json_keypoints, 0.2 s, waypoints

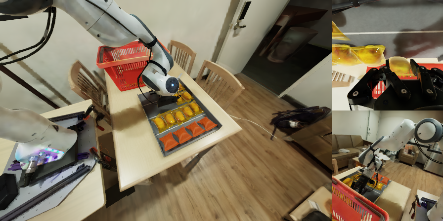R 600 121 57, 6 72 -69, -100 9 1, 52. Camera 385 -421 575, 29 53 -80, 88 -48 -1
{"arm": {"points": [592.0, 35.3, 139.8, 635.3, 118.1, 56.5, 564.1, 124.8, 56.9]}}

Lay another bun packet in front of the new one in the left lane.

{"arm": {"points": [592.0, 35.3, 139.8, 640.2, 117.6, 56.4, 559.2, 125.3, 56.9]}}
